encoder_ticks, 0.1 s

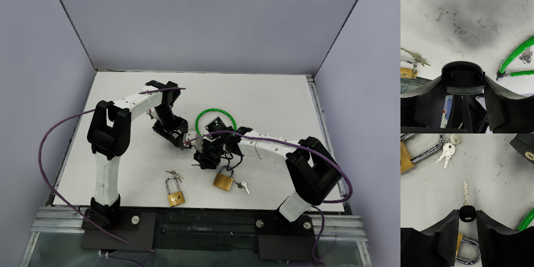R joints 45 93 55 -22 -27 -32, 210 -14 71, 0 64 -77, 100 -7 -5, 24. L joints -25 121 95 -68 15 -74, 310 80 72, -17 -20 -96, 76 -65 0, 54. Camera -188 -23 925, 53 2 -85, 3 -100 -1
2555,3102,2671,1800,1743,1679,24,1761,3425,3128,1273,2222,1209,54

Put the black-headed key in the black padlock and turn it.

2581,3031,2627,1899,1867,1859,18,1763,3435,3129,1274,2220,1212,49
